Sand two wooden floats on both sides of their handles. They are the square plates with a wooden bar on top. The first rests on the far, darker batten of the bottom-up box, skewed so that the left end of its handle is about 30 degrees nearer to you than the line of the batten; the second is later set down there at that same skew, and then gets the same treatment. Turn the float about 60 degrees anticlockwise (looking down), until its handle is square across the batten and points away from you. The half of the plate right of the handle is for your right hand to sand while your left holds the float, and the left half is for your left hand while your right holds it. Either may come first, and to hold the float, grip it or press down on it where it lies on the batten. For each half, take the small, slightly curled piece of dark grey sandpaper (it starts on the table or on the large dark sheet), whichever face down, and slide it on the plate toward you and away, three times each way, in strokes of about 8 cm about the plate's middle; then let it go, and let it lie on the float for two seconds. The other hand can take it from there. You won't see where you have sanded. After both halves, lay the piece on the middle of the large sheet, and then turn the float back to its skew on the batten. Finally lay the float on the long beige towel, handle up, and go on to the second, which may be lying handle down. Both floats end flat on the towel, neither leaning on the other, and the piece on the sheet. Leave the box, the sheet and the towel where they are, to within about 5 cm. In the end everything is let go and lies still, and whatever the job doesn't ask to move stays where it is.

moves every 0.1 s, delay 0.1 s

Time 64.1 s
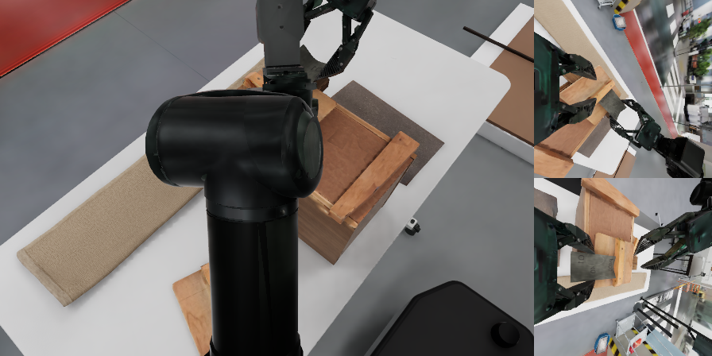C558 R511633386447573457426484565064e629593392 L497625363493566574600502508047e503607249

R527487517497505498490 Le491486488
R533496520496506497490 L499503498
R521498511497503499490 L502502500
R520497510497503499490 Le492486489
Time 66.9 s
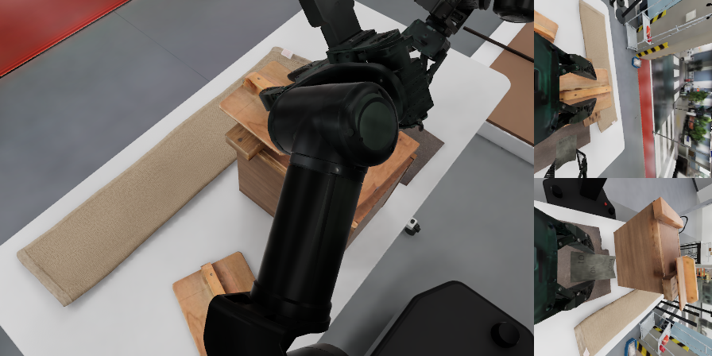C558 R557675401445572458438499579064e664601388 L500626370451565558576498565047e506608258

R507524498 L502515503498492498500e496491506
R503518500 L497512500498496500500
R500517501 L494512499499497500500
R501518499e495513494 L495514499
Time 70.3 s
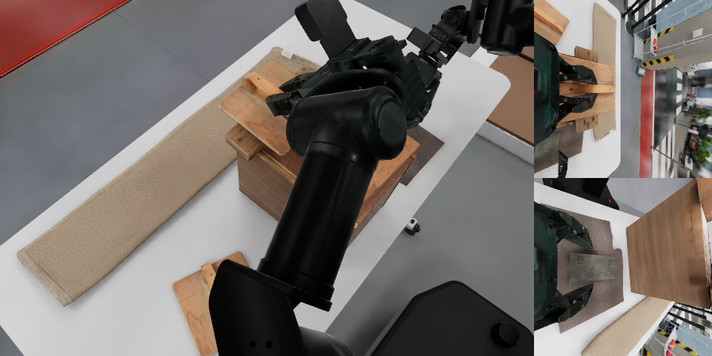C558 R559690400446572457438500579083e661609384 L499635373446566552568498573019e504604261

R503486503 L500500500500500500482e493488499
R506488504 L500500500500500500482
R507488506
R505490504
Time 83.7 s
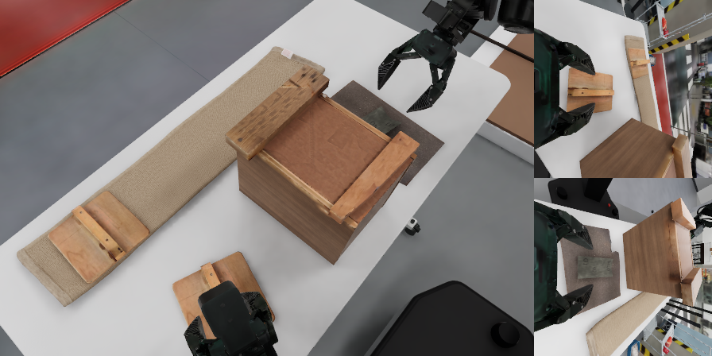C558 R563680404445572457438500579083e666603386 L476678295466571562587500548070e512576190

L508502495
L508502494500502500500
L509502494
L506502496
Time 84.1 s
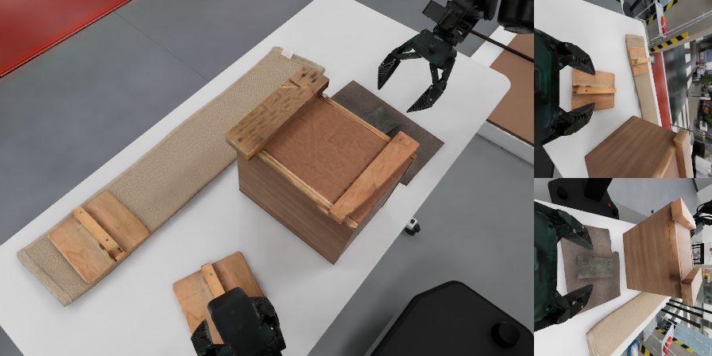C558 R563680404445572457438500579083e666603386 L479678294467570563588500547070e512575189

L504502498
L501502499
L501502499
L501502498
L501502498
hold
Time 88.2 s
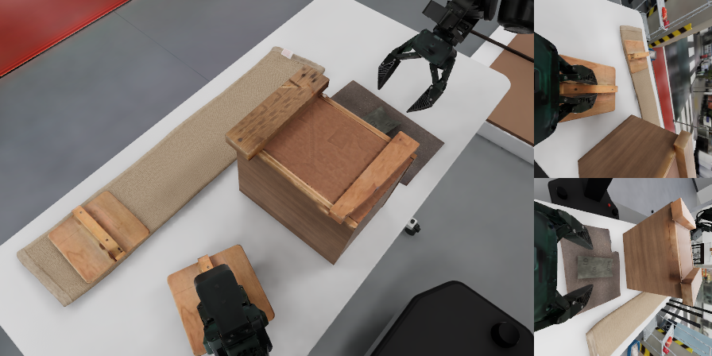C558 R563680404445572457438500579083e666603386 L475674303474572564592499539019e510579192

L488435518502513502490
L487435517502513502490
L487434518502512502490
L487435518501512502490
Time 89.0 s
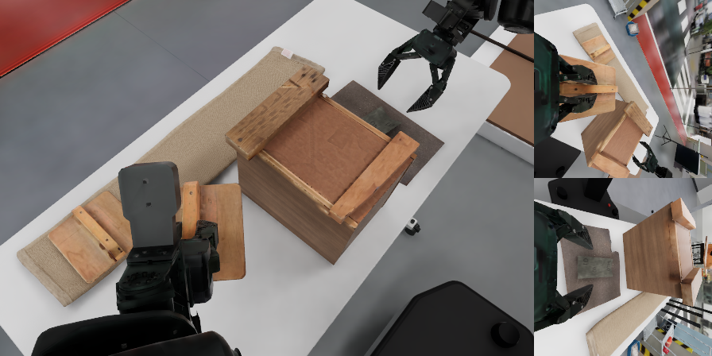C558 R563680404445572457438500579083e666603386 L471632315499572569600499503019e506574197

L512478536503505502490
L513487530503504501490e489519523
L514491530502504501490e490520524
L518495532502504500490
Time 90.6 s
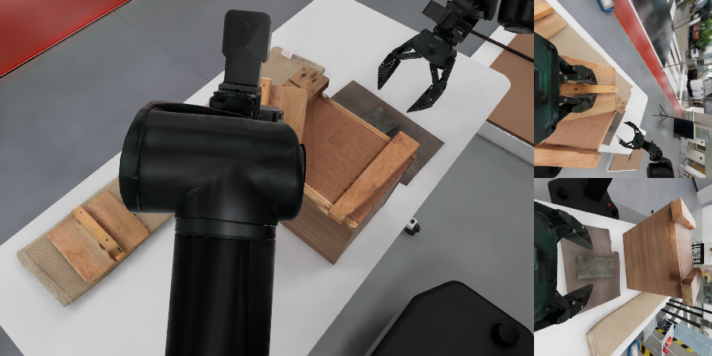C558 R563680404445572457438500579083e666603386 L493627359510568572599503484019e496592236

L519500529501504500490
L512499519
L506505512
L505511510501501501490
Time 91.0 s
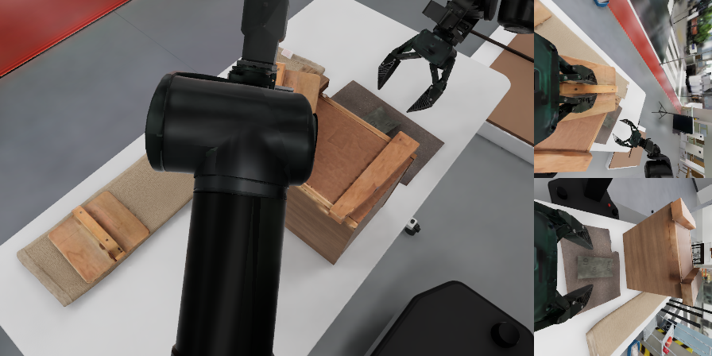C558 R563680404445572457438500579083e666603386 L499628367513568573598503480019e496593243

L506513508
L507511506
L505508506
L503506505
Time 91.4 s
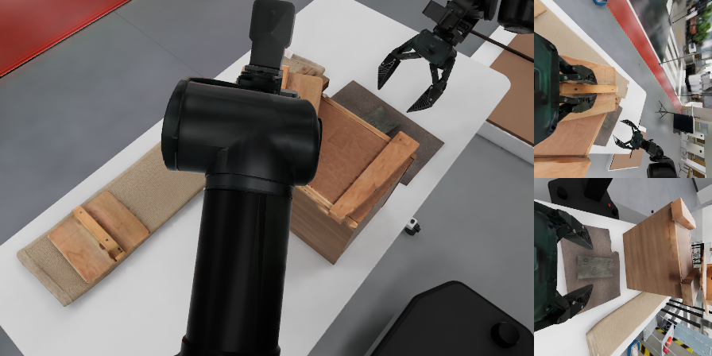C558 R563680404445572457438500579083e666603386 L501633370513567573598504479019e497595245

L502506504
L502505504
L503505505
L503504504
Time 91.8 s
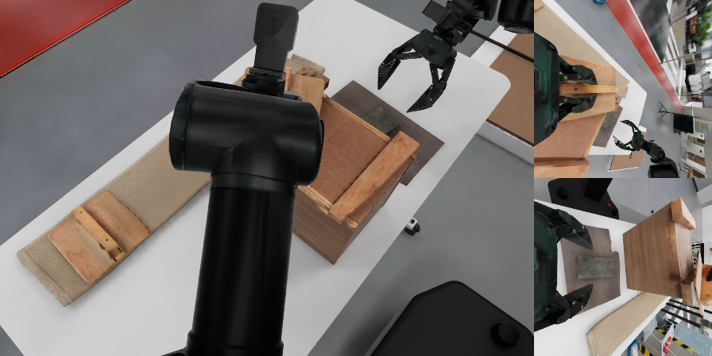C558 R563680404445572457438500579083e666603386 L502635372513567573598504479019e497596246

L502503502
L501502500
L501502500
L501502500
L500502500
L500502499
L500502499
L500502499
L500502499
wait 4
R495511497498500501500 L500501500500500500526
R491519494497501502500 L499501500500500500526
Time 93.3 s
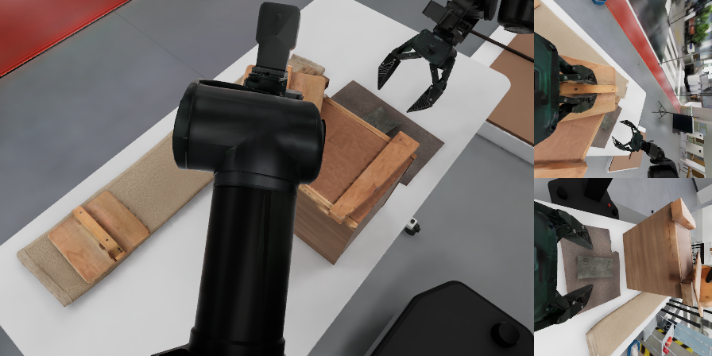C558 R562681404444571457438500579083e665605386 L502635372513567573598504479021e498597246

R491522492496500501500 L499500500500499500522
R494519494497500501500 L499494502501499500509
R495512497 L499494502
R497510499 L499494502
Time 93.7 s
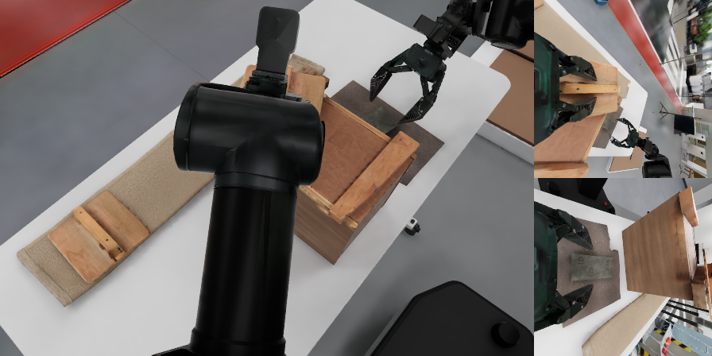C558 R559688401443568454439502579083e661609384 L502636372513568573598503480043e498597246

R498510499 L499495502
R498509498 L499495502
R499508499 L500496502
R499508499 L500497501
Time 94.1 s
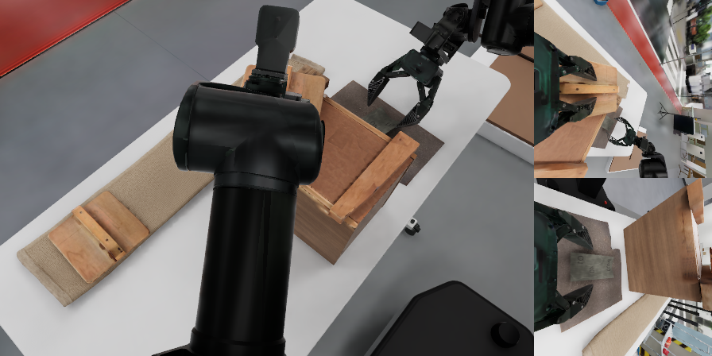C558 R559691401443568454439502579083e659611383 L502636372512567573598504480043e498597246

R499509499 L500498501
R498508499
R499504499
hold
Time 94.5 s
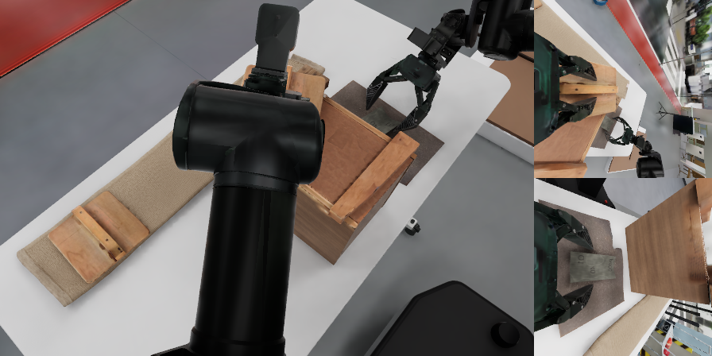C558 R559694400443569454439502579083e658612383 L502635372512567573598504480043e498597247

hold
hold
R499500500499500500470 L500500500500500500460
R499500500499500500470 L500500500500500500460
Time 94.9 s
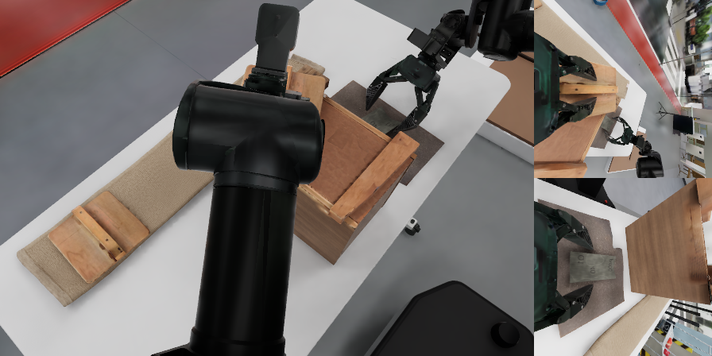C558 R559694400443568454439502579080e657612383 L502635372512567573598504480034e498597247

R499500500500500500475 L500500500500500500466
R500500500500500500488 L500500500500500500482
R500500500500500500491 L500500500500500500482
R501501500500500500491 L500500500500500500482
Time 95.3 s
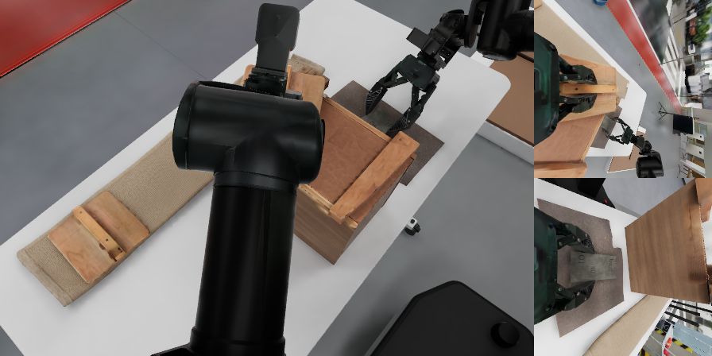C558 R558694400443568454439502579064e658611383 L502635372512567573598504480019e498598247

R501501500500500500491
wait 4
R500485501 L500499500500495499490
R499470503 L500498500500490499490
R497460505 L502496500500489499490
R497473503 L502497500501494499490
R494475505501498501490 L501498500501494499490
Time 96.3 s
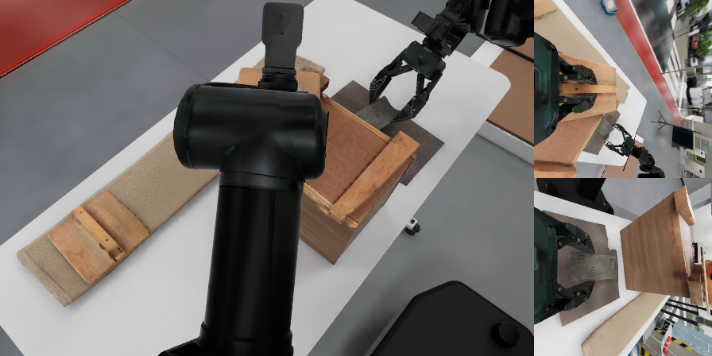C558 R558682402443568454439502579064e661607385 L502634373504567574600502493019e500602249

R491471507502497500490 L500500499500489500490
R487466510503497501490 L503499501501489499490
R487466511503496501490 L504499501501490499490e506509504
R487467512502496500490 L501500500501489499490e504507503
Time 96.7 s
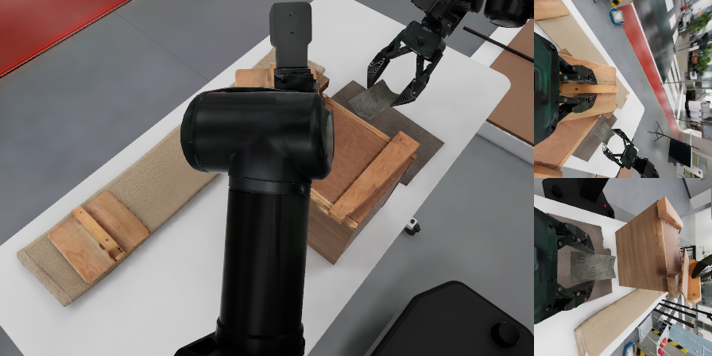C558 R556672404446570453435501576064e659604388 L501634372492567574600502509019e503607251

R484465513503497501490 L501501500500489499490
R485465513503497501490 L502502499500489499490
R486465512503496500490 L501500500501489499490
R485465512503497500490 L501500500501489499490
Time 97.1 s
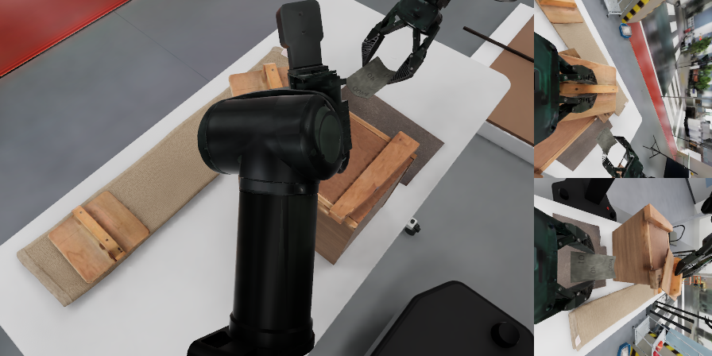C558 R551659409449571452431498572064e654600390 L500634372480566572597502526019e506610254

R485466512502497501490 L502500501500489499490
R485466512502496501490 L503500501500488499490
R485466513503497500490 L502501500501489498490
R482465508503497501490 L503502500501489498490e508508505
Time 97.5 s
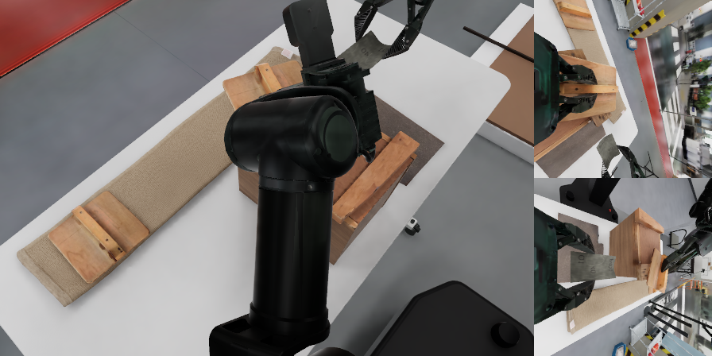C558 R545646413451573452428496569064e647596393 L500634372469566568591500542019e510615257

R480466503502497501490 L502500499500487499490
R483472501502497500490 L504501500500490500490
R480475494 L505502501500491499490
R477478486 L502502500500488499490
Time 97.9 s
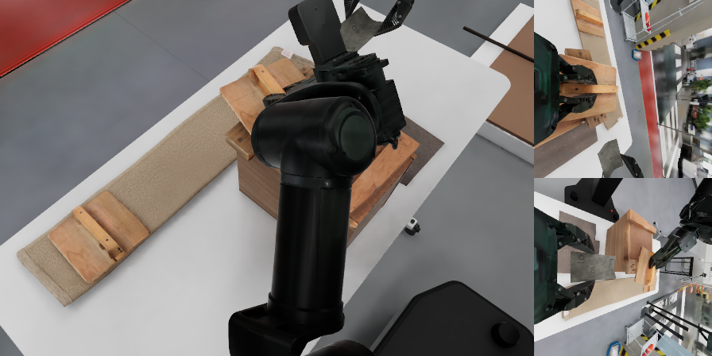C558 R539635414452574452426495567064e639592394 L499634372458566562582499557019e513618260

R476479482 L504502501500489499490
R485487489 L504503500500495499490e497497500
R488489491 L502502500500496500490e493494498
R488490491 L499501499500494501490
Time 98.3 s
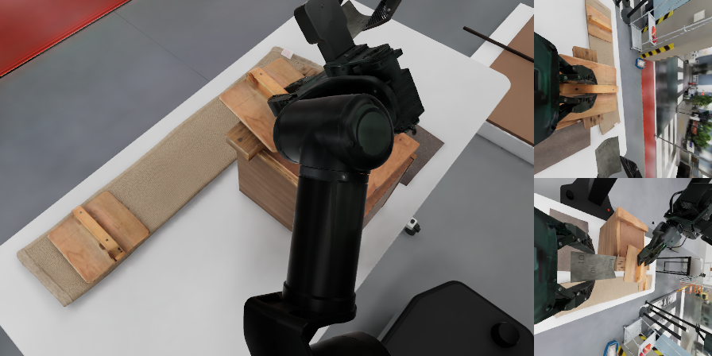C558 R532630409453574452426495567064e635590394 L500634372452567557575498566019e515619262

R486488488 L503501500500495500490
R489491491 L503501500500496500490
R491493493 L501501500500496500490e489489498
R493494494 L500501500
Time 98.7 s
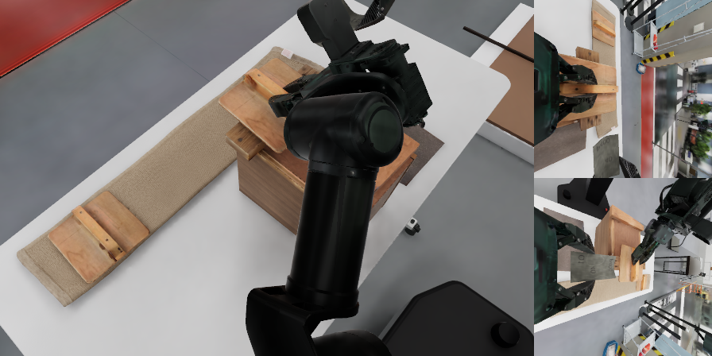C558 R528626405453574452425495566064e633589394 L501634372448567554570496572019e514617263

R493494495 L499501499499498501490
R494495495 Le485482498
R494495496 L500500499499498502490
R496497497 L501502500
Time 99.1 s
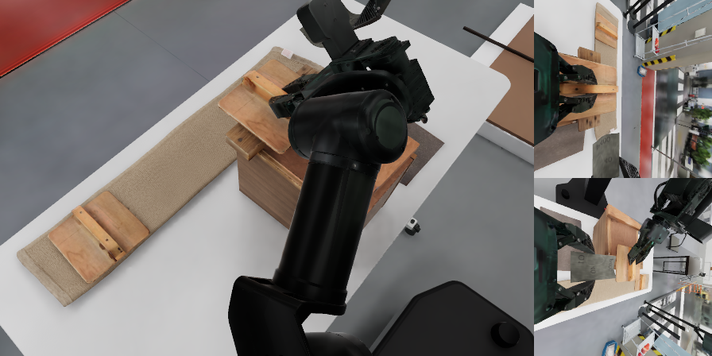C558 R526625403453574452425495566064e632589394 L500635372446567551567497574019e509612262

R498498499 L501504500
L500503499
hold
hold
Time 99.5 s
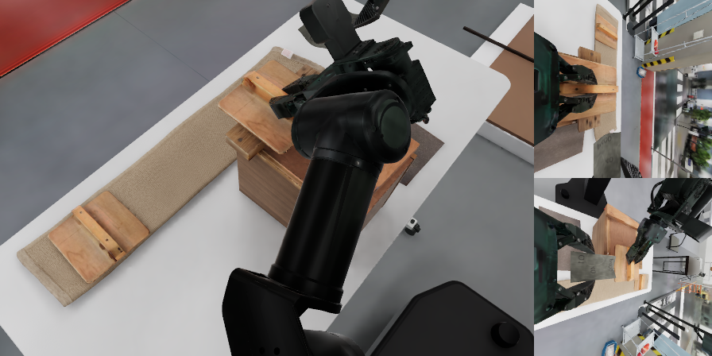C558 R526624403452574452425495566064e631589394 L500635372446567551567498574019e507609262

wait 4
L501500500500500500520
L501499500500500500520
L501488500500500500517
L500477500500500500507e480465502
L496475497500509502500
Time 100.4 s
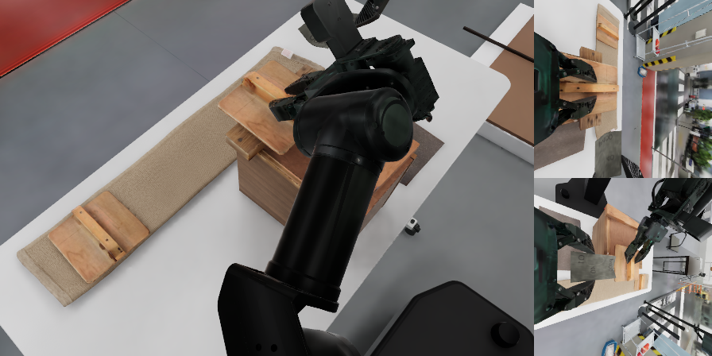C558 R525624403452574452425495566064e631589394 L501632372447568551567497574037e504605260

L495481493500517503500
L491489488500518502500
L490490488500518502500
L491494490500519502500e488477470
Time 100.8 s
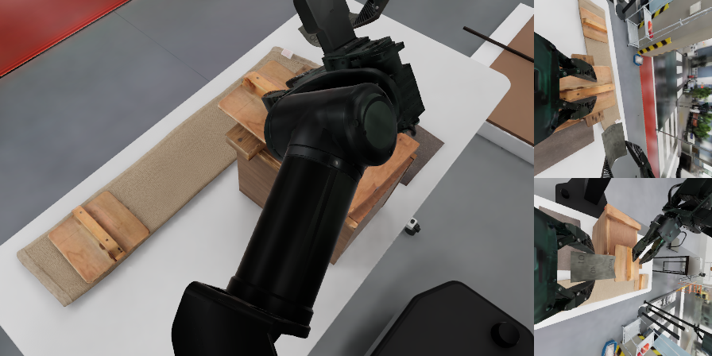C558 R525624403452574452425494566064e631589394 L500628368461567563584499554037e498595251

L493496494500519501500e491479476
L491499494499518502500
L490501494499518502500
L489500494499518502500
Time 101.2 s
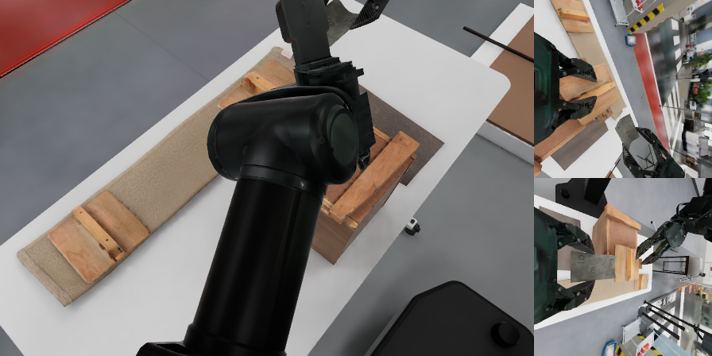C558 R525624403452574452425494566064e631588394 L499628366480567572597500526037e494588242

Re503495502 L489500494499517502500
R489504494501500499490e493495500 L489501494499518501500
R479508489503501497490 L490502494499518501500
R472511482503500497490 L489504494499517502500
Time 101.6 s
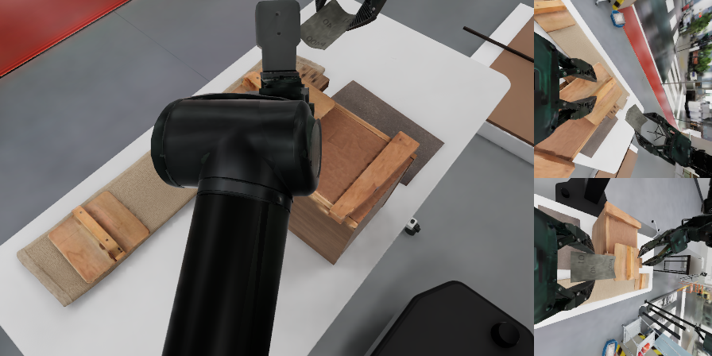C558 R521626401453576454426494567064e628587394 L496629364500567574600502498037e494584237

R472510483503500497490 L492505494499518501500
R475510486503500497490 L492505494498517501500
R478508487503500497490 L491504494499514501500
R483507491502500498490 L493503496499511501500
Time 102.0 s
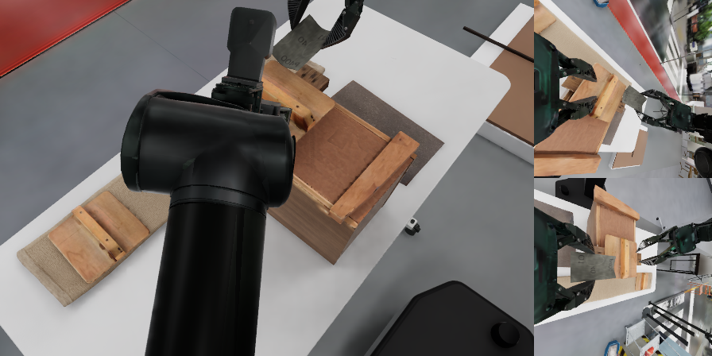C558 R511630395457580458425494566064e619587391 L495630362517568571596504473037e493581235

R489508494 L496509499499508501500
R495510496 L499511503500507500500
R497510497 L502512503500505499500
R498509496 L500511502499504500500
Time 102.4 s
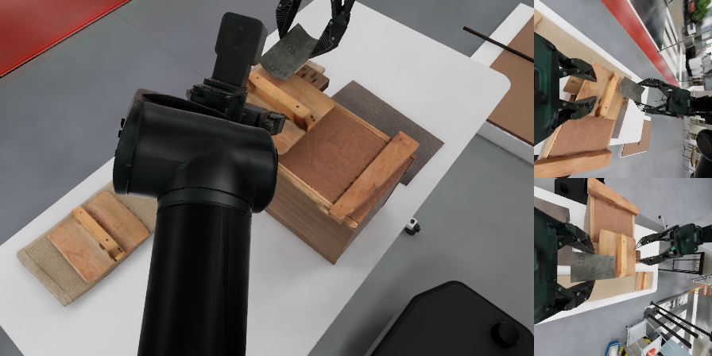C558 R508632393457580459425494566064e615587390 L494634362524568569593504463037e493581236

R498507497 L501509502499504500500
R498507497 L500508502500503500500e501508505
R497507497 L500507502500503500500e501508504
R498507497 L501507503500503500500
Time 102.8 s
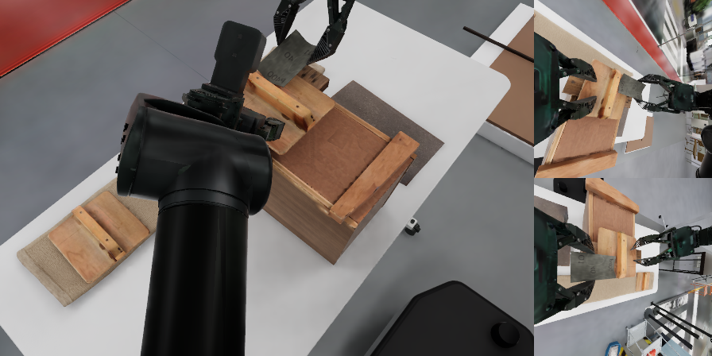C558 R507634391457580459425494566064e615588389 L495637362528569567590505458037e493582238

R499505498 L500504503
R500503499 L500504500
R500503499 L500504499
R500503499 L500503499
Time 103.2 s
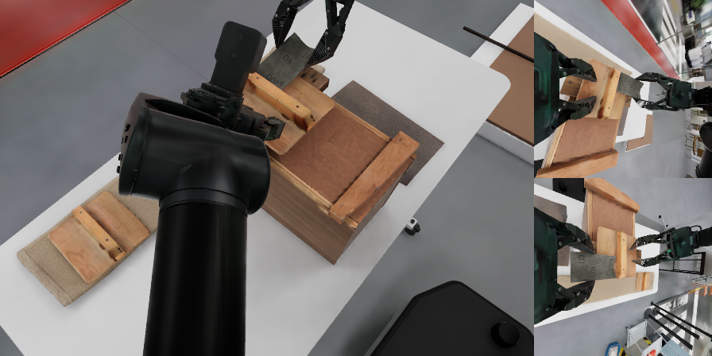C558 R506635391457580459425494566064e614589389 L495637363529569567590505456037e493583238

R500503500 L500503499
R501503500 L500504499
R501502500 L500503499
L500503499
L500503499
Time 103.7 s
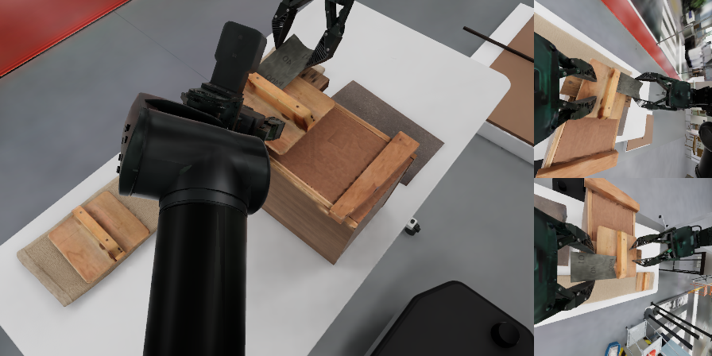C558 R506636391457580459425494566064e615589389 L495637363529569567590505456037e493583238

L500503499
L500503499
L500503499
L500503499
L500503499
R502500495501501499490 L500503499
R505500491502501498490 L500503499
R515501482503500497490 L500503499
R523501478503500498490 L500503499
R516500484 L500503499
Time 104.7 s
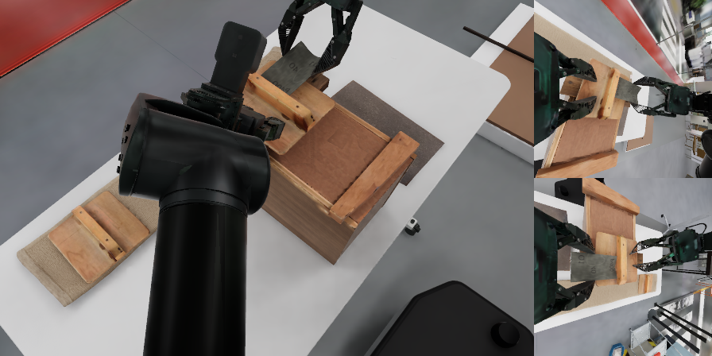C558 R512637385460583462426495567064e619590390 L495637363529569567590505456037e493583238

R517499484502499499490 L500503499
R521498480 L500503499
R515498484 L500503499
R509498490501500500490 L500502499
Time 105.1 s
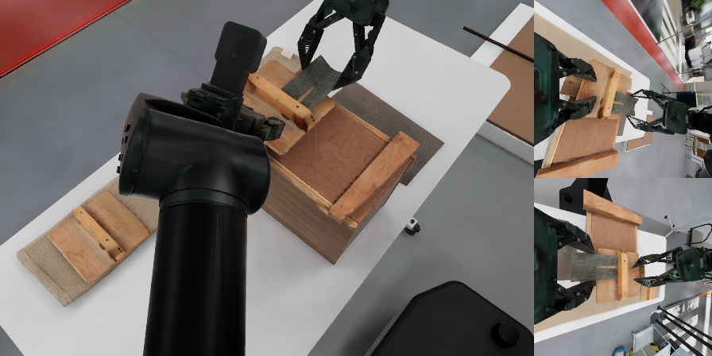C558 R519638379461584463425495566064e625591392 L495637363529569567590505456037e493583238

R508497493502501499490 L500503499
R501496499503500499490 L500503499
R492496507 L500502499
R481495518503500499490 L500502499
